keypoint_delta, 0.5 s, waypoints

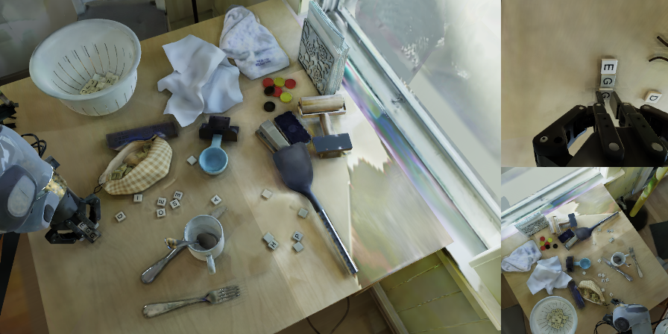R -354 878 269, 23 95 -19, 64 0 76, 17. Camera 897, 1 89 45, 100 -1 0

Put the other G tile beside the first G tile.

R500501502492499489510499509
